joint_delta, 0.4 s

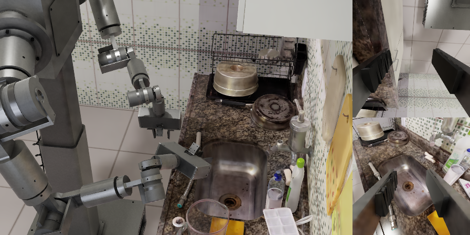R joints 107 -77 -81 -93 47 71 -47, 580 -195 269, 51 70 -50, 81 -59 0, 37. L joints 58 110 -39 -50 -4 109 20, 380 116 77, -1 31 -95, -100 -4 0, 52. Torso joints 357. Base. Camera 654 -1446 1447, -11 77 -63, 99 14 0

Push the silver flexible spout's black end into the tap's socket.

R500500500500500500500499 L500500500500500500500499 B519496500
